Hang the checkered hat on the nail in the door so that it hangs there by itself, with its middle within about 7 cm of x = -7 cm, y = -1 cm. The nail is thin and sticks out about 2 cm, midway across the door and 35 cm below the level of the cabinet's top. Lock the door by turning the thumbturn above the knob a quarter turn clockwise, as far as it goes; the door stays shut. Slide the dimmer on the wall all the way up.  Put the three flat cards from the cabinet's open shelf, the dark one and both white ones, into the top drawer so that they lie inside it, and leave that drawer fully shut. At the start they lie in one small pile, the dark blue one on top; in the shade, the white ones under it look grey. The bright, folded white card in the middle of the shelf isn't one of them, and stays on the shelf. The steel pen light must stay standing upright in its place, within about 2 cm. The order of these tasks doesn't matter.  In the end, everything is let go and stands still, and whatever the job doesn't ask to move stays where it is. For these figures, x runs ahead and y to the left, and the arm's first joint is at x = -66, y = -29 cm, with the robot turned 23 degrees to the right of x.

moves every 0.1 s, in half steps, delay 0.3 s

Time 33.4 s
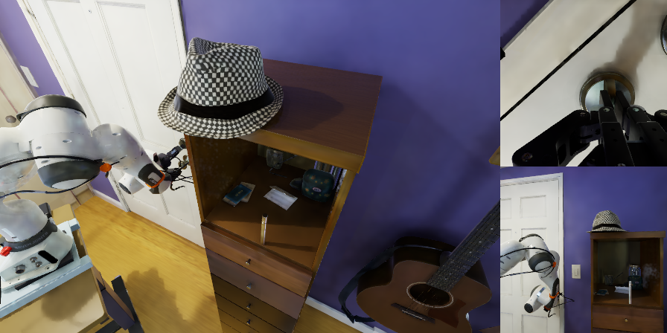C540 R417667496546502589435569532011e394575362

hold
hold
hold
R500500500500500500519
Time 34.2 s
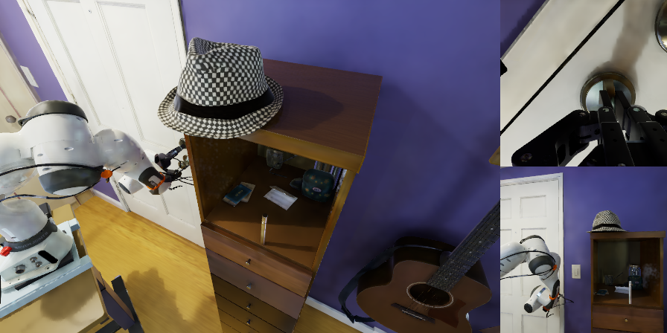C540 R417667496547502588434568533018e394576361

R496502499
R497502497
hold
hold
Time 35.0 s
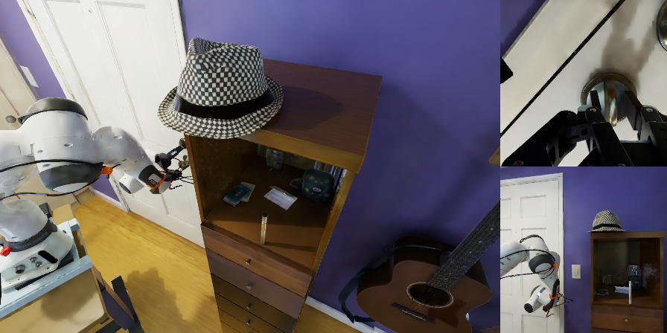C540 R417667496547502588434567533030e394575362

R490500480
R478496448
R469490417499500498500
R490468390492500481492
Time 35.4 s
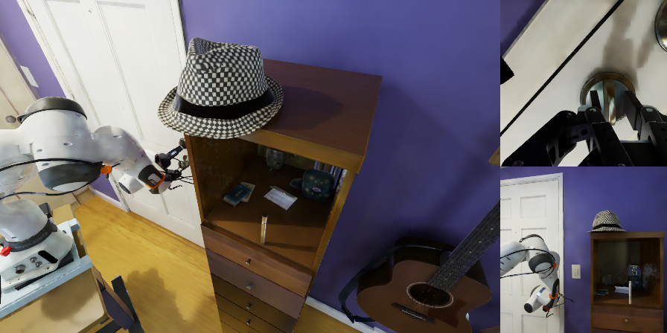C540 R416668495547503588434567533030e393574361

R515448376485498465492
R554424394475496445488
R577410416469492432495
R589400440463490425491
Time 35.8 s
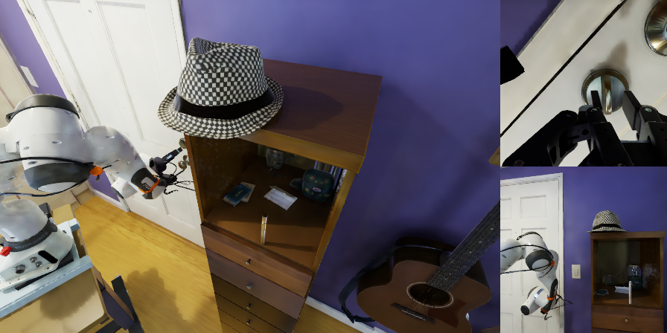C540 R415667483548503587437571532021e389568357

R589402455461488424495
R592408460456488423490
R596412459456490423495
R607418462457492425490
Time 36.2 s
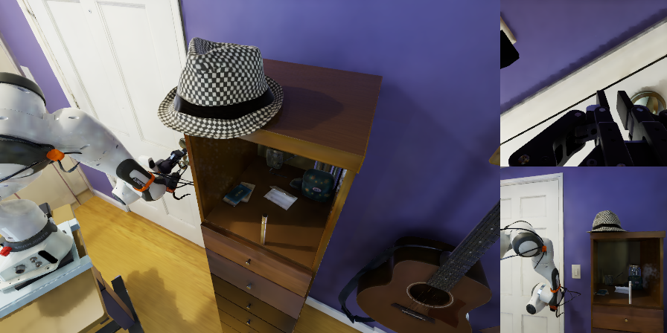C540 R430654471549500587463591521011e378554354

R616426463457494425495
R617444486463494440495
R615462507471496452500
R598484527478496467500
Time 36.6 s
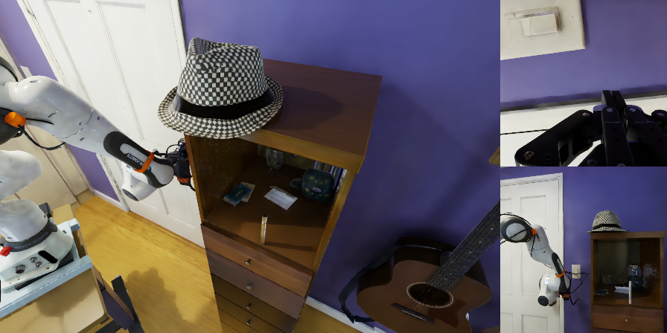C540 R445640465547498588499600503000e368545358

R584502537482496476500
R562518534487496485500
R549528523491498490500
R536534510494500493500
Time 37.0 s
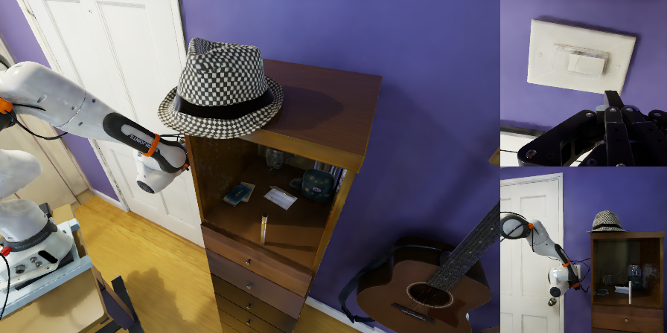C540 R460630467546499589519598491000e367544361

R527538500494500495500
R522536498494500495500
R520536496495500497500
R518532497495498497500
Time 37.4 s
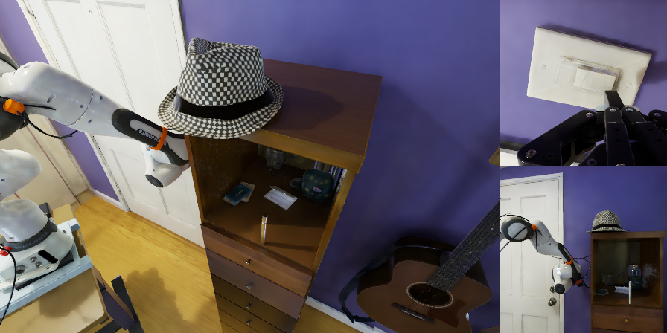C540 R463630470545499589521597491000e369545362

R516532497495498497500
R514528498
R510524499
R506516498
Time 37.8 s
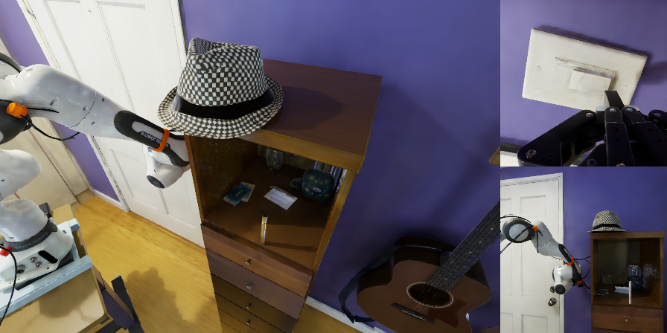C540 R464631470545500589523597489000e371547361

R501508498
hold
R497496497
R498492499
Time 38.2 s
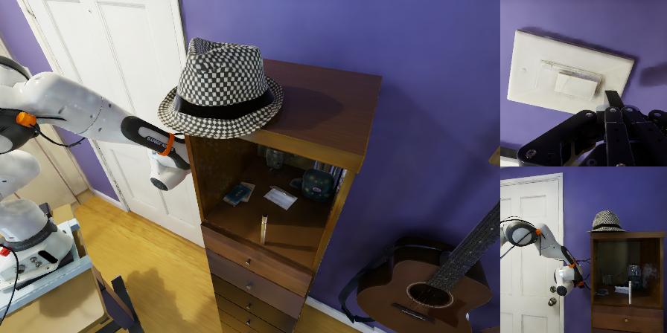C540 R465634470545500589523597489000e374549360

R496492499
R494492500
R494494500
R496496499
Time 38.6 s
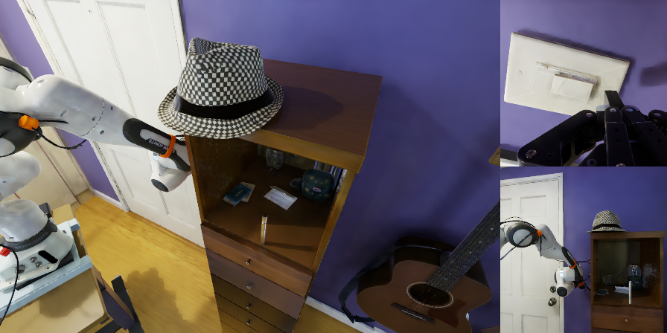C540 R466635469545500589523597489000e374550359

R495498497
R495498497
R495500497
R495500497
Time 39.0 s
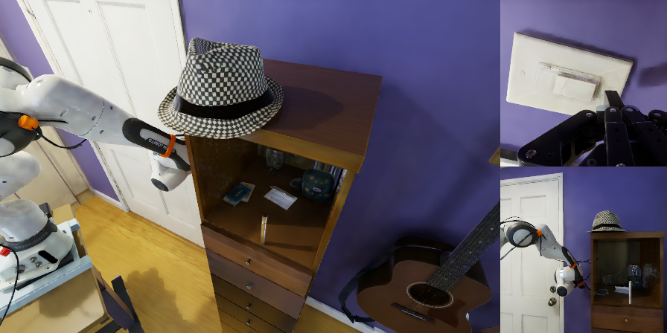C540 R466634470545499589523597489000e374550359

R496502499
R496502499
hold
hold
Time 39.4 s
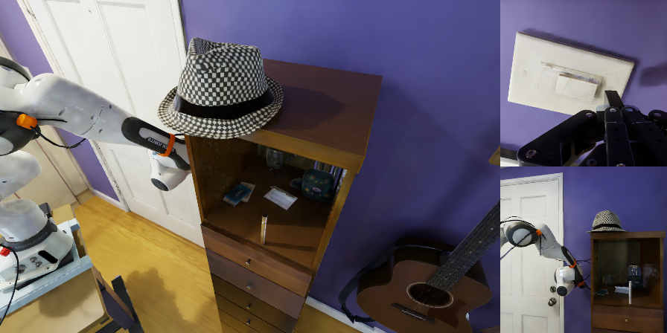C540 R465634469545500589523597488000e374549359

hold
hold
hold
R503500503
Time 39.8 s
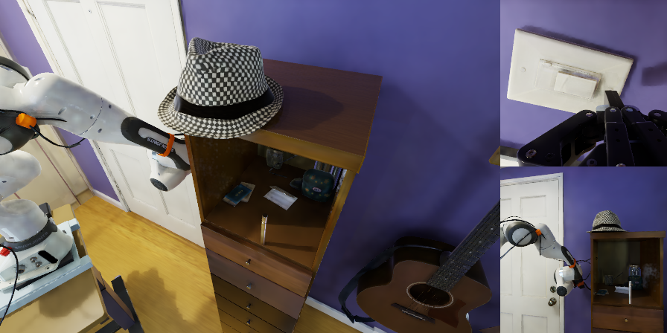C540 R465634469545500589523597488000e373549359

R505500511
R509500516
R511500522
R516502526
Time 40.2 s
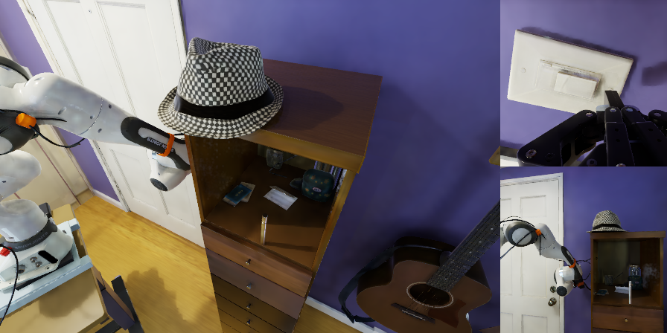C540 R465634469545500589523597489000e373549359

R520502532
R521504529
R520506525
R521500521
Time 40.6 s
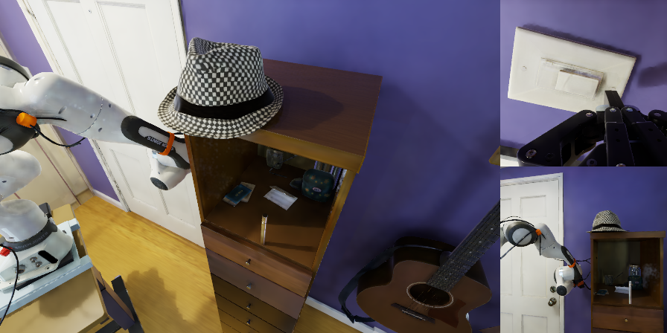C540 R465633471544501590523597488000e373549360

R522492516
R522484516
R522478516
R519476515
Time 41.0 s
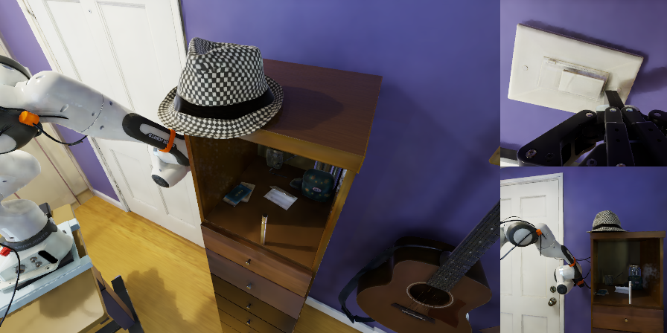C540 R465632473544501590523597488000e373549361

R517468516
R517460516
R517454514
R517450514
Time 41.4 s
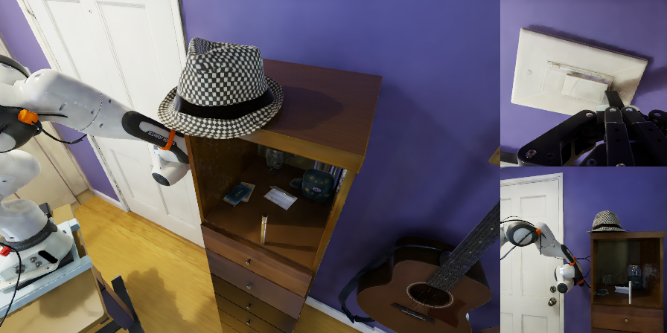C540 R466631473544501590522597487000e373548361

R514450512
R512450511
R512450511
R509460510
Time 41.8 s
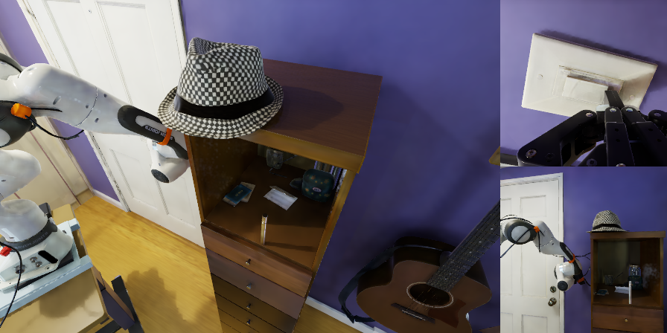C540 R466628473544502590522597487000e370546362

R510468514
R508476514
R508480514
R508482514
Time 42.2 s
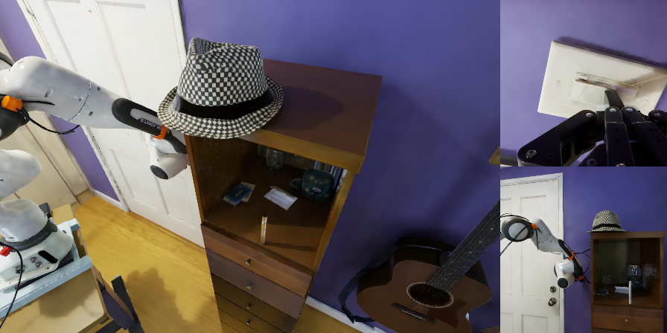C540 R466624472544502590522597487000e368544362

R508482514
R500500500500500500500
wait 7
R499498496
R495498491
R490498482
R486498473
R470496442
R456492415
R439494380492496494500
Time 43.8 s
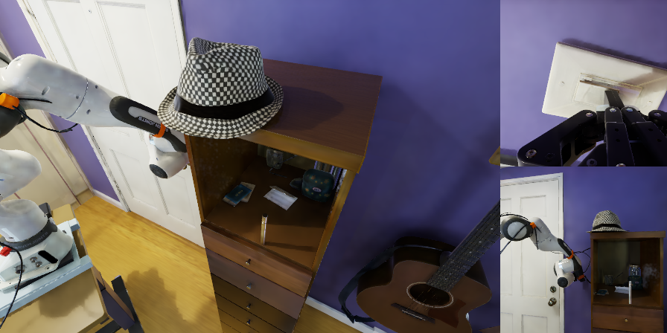C540 R466623471544503590522597486000e366543362

R427496355484494488500
R419498341474492483514
R415500335465490479505
R415500335460488477506
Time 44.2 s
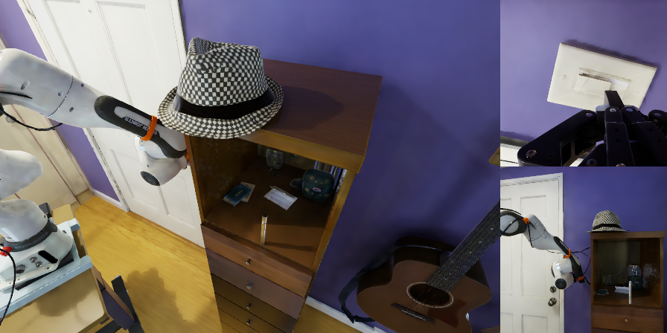C540 R461623457544503590524596485000e357538363

R416498337459488475500
R417494341459488475505
R418494343461488474500
R418496345460488472505
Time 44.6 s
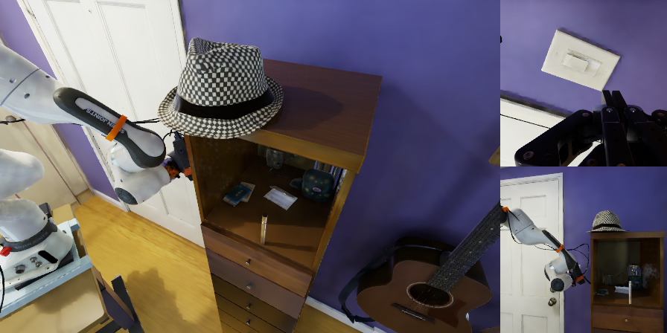C540 R451626429541517589536587467008e339532370

R421496346460486470500
R423498348461486468506
R426496349461484468500
R426498349463484467506
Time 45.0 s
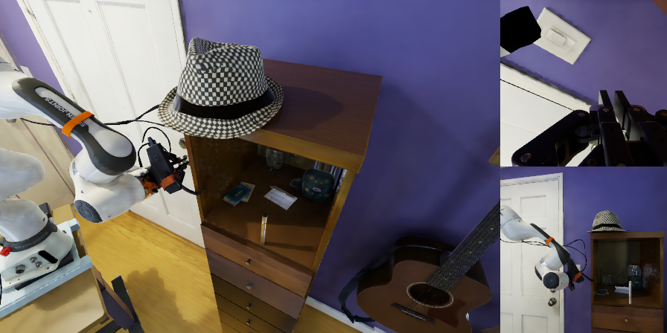C540 R441627404540532586546573451013e327530378

R428498350464484469500
R438500349463482467506
R450504348463482467500
R486512350465480467507e529490435
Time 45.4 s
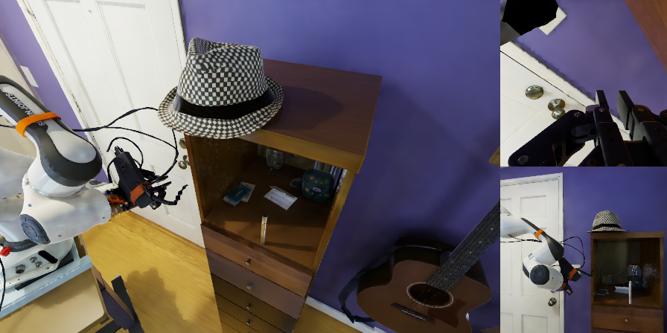C540 R431628379541545579557555439019e322531381

R520516352467478466500e550488402
R569528362472476469506
R604542373477476471500
R634552389484476475506
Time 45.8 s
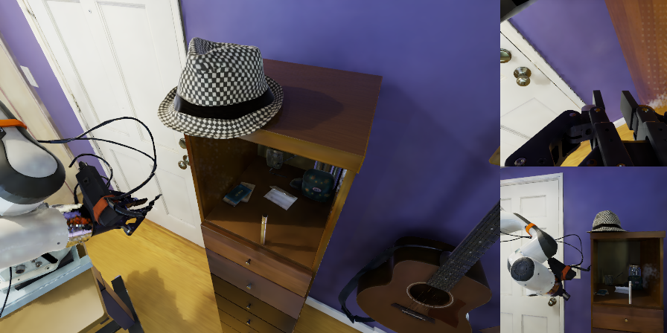C540 R428630357544555571567532433027e324530376

R652560400489476478500
R665564415492476479505
R674568427494476481500
R679568436494476481505
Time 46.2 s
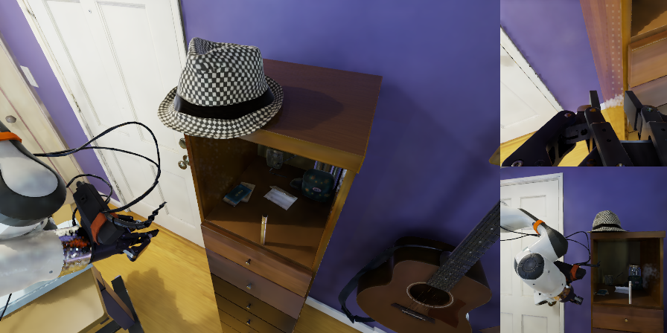C540 R441633342546559567573518434033e332531362

R682570439495478483500
R676570441495478483500
R672572440495480483500
R651568446498482486500
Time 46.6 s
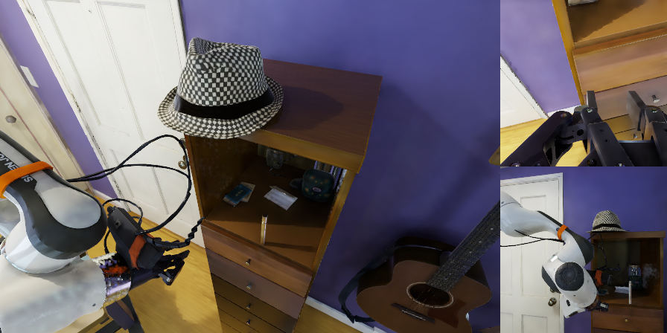C540 R466640332545559567579508439039e349539341

R632564452498486488500
R595558463500488492500e583592450
R567550474499492496500e564572468
R537542485499492498500
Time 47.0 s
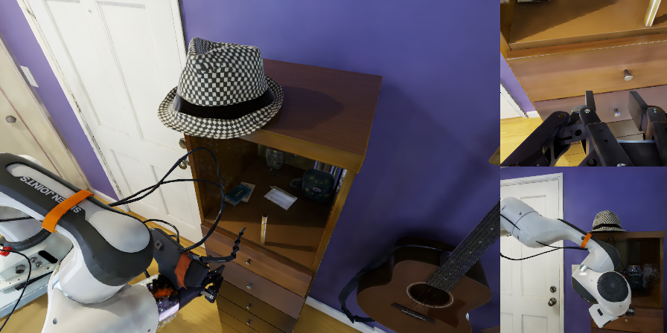C540 R484645326545558568583502444039e360549330

R519534494500492500500
R508532498501492502500
R501532498499492502500
R498534501499492504500
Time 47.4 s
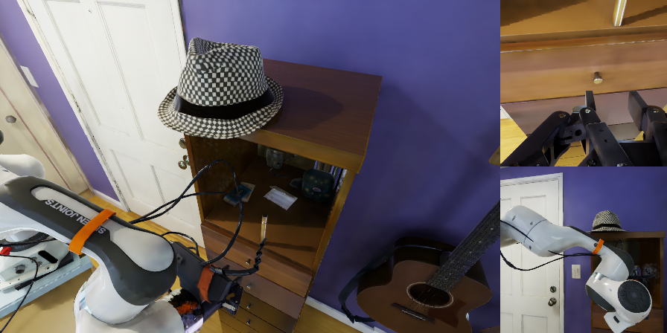C540 R492647322546557568583499444039e366555326

R498534501501492504500
R499530502501494504500
R502522501
R502510499
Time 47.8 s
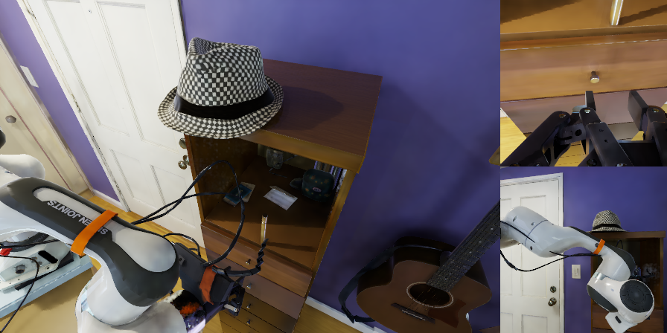C540 R492649322544558568584499446039e367557325

hold
R500494500
R498492501
R496496501
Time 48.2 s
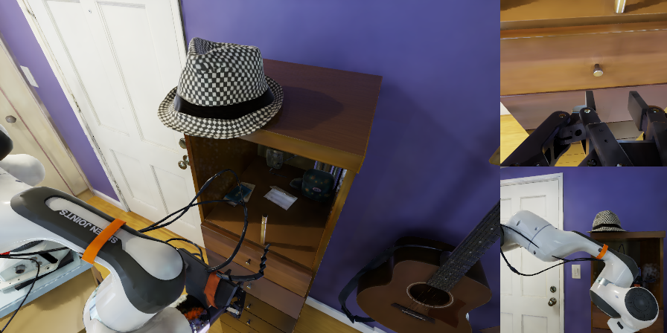C540 R493652322543558569585500447039e369559325

R494498502
R494498502
R494498502
R494498502
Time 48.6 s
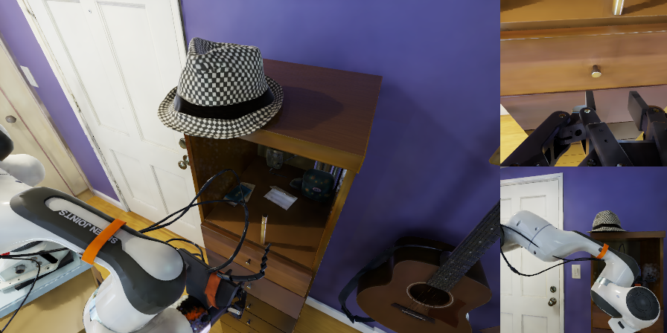C540 R493651322543558569585500447039e369559324

R494498502
R494498502
R494498502
R494500502
R494500502
R496500501
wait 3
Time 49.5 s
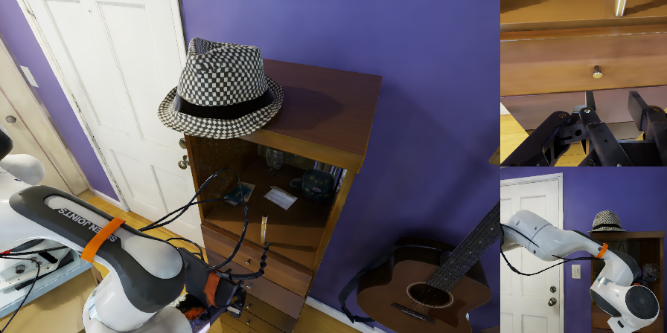C540 R493651322543558569585500447039e369559325

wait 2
R511514516
R520526532
R529536548
R541544559
R546548563
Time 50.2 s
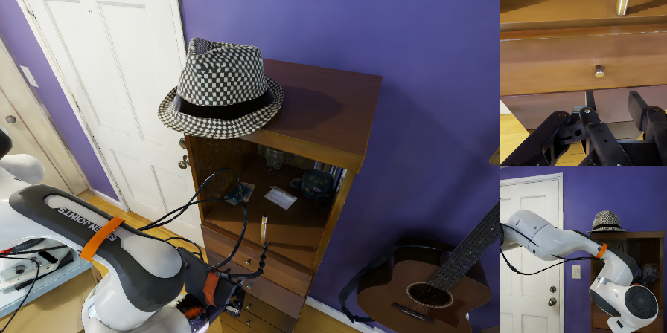C540 R492652324542558570585501448039e369559326

R550550562
R551548560503502495500
R553546557505504494500
R545532539505504494500
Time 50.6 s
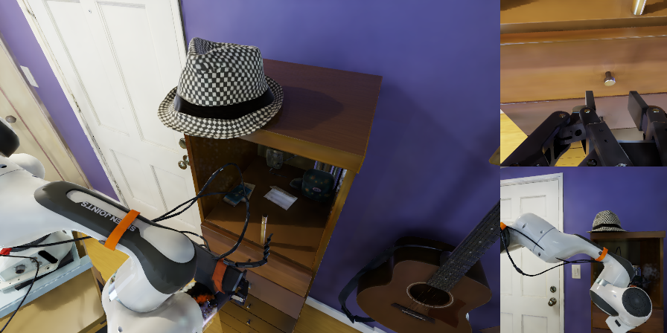C540 R495658333541560569586501449039e372560327

R537520520505504494500
R531508505504504493461
R529502500504504493461
R527502500504502493464
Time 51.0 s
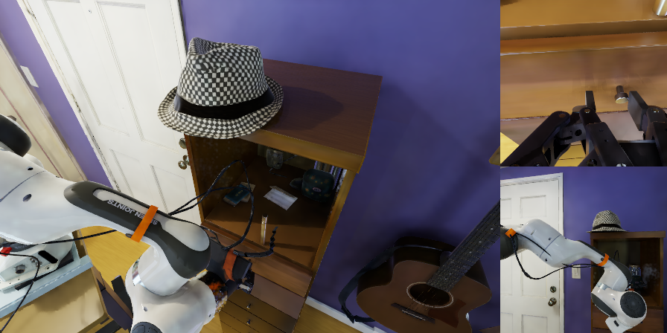C540 R498663339540560569586502449039e375562328

R519502507505500494474
R512502513505498496483
R508502514505498496486
R508502514505498496486
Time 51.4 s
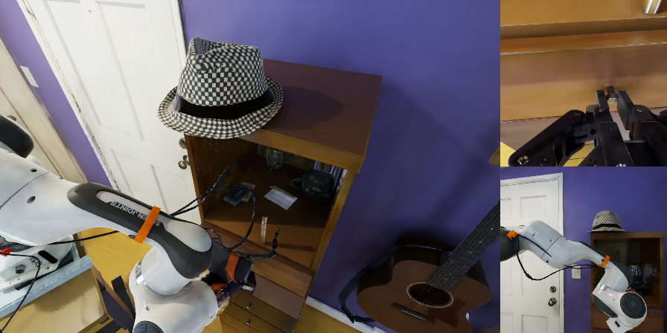C540 R500663337543560568584500446014e375563328

R508502514505498496486
R508502514
R508502514
R508502514
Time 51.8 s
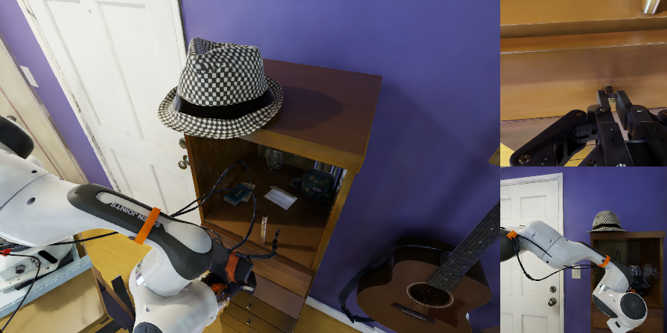C540 R500663337543559568585500447014e375563327

R508502514
R496502487
R482502460502498499490
R476502449
R463504424
R455504407499500502490
R457504411e487500483
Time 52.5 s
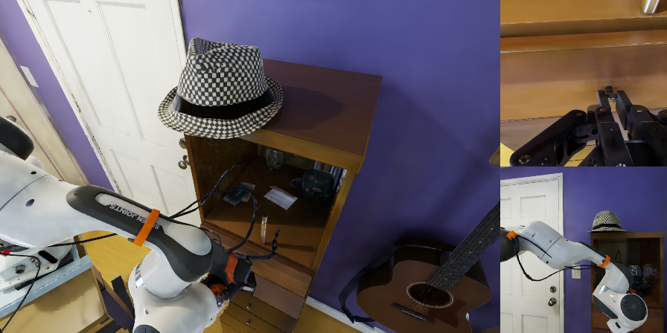C540 R499663335543558569585500447014e375564326

R452504404
R452504402493500504490
R457504411493500504490
R455504405491500505490
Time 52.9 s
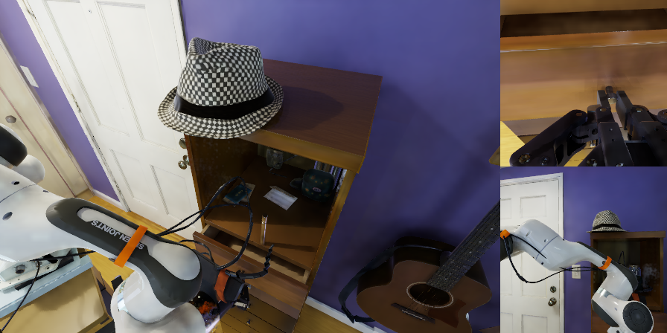C540 R494663325543557570585500447014e373564323

R451504400491500505490
R455504407491500505490
R451504400491500505490
R450504396491498505490
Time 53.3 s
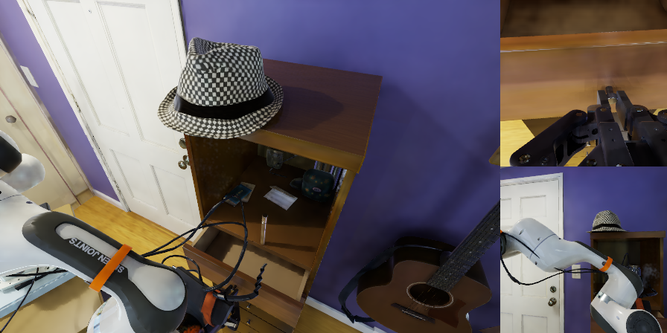C540 R489663314543558569585500447014e371564321

R455504407491498505490
R452504404492498507490
R451504400492498507490
R456504409493498506490
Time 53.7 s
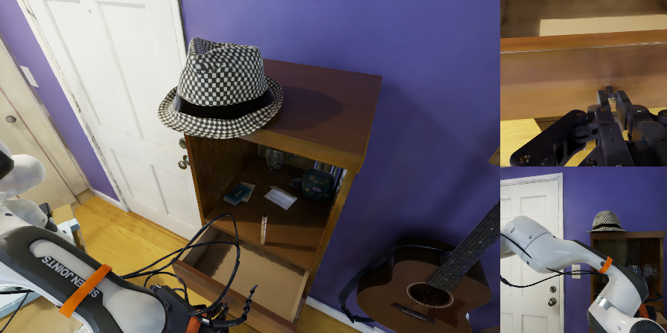C540 R484663305543559568585500447014e369564318

R454504403493498504490
R454504403493498504490e498520480
R455504407491498505490e499522482
R466504427493498504490
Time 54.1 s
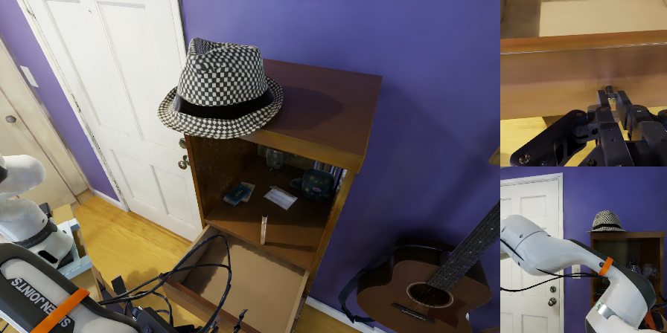C540 R478663293543560567585500447014e367566315

R471504438493498504490
R476504447493498506490
R476504447493498506490
R476504447493498506490
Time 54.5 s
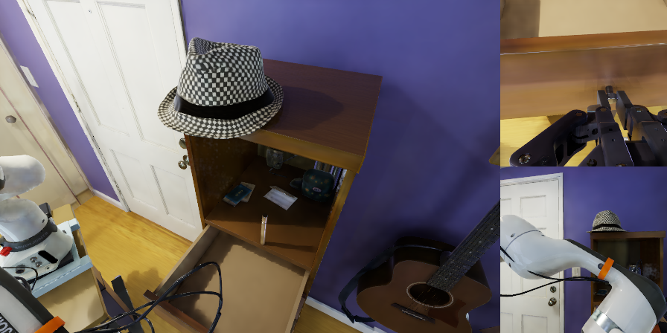C540 R474663285543561567584499446014e367568313

R476504447493498504490
R476504449493498504490
R479504450493498504490
R479504452493498504490
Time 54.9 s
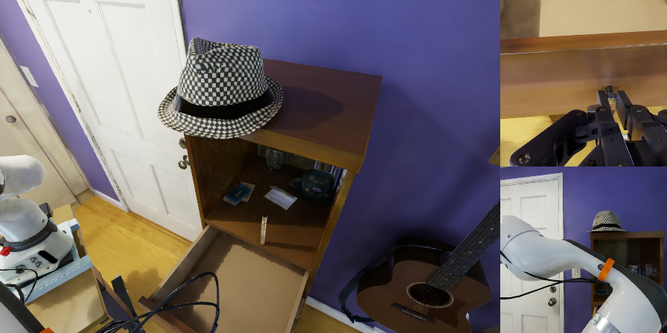C540 R472663282542561567585500447014e366569312

R479504452493498504490
R482504460493498504490
R485504463493498504490
R486504469493498504490
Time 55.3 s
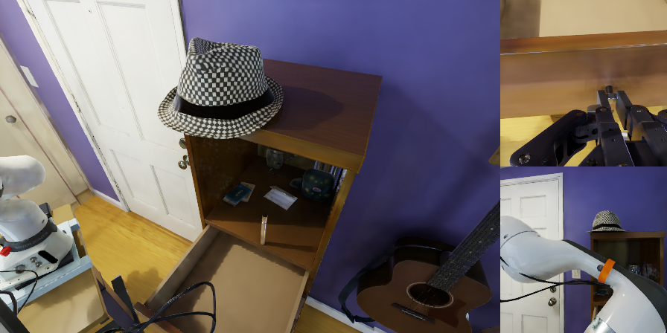C540 R471663279542562567585500447014e366570311

R487504470493498504490
R487504470493500504490
R487504470493500504490
R490504474495500504490
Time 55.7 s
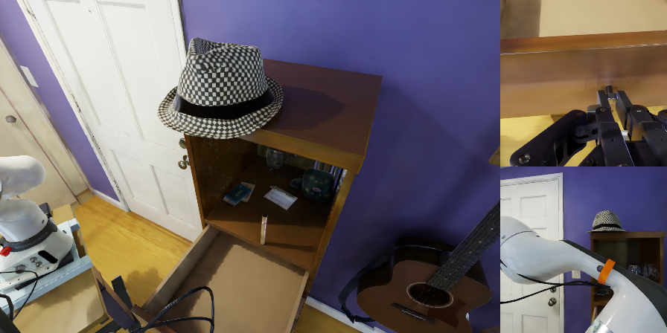C540 R470663278542562567585500447014e366570310

R492504479
R497504489
R501504496
R501504498
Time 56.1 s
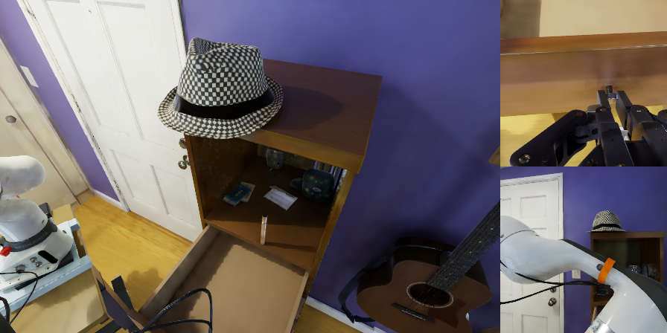C540 R469663275541564565585499448014e366571310

R501504498
R501504498499502502534
R501504498499502502534
R501504498499502502534
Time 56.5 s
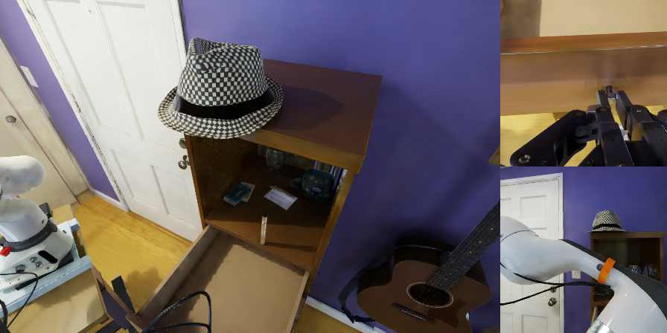C540 R469663275541564566585499448014e366571310

R508502506502502501525
R510500512502502501516
R510500514502502501507
R510498512
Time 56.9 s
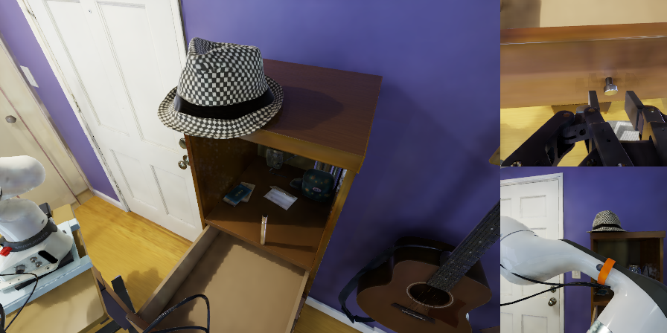C540 R468664273540565565585499448045e366571310

R509498510
R506498507
R502498501
hold
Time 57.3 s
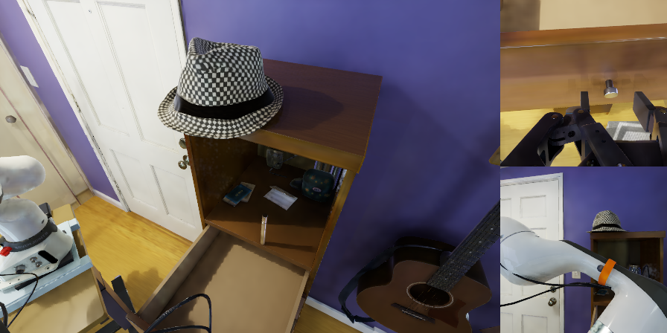C540 R469664274540565565585501448048e366571310

hold
hold
R498488501
R498478499501500498500
